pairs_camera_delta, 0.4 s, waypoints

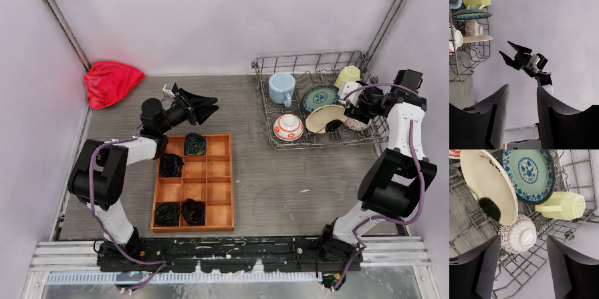R 423 -149 948, -38 -26 89, 30 -94 -14, 54. L -37 -143 908, 82 -53 22, -11 -52 -85, 30. Camera 965, -2 -49 -87

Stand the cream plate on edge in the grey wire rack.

done
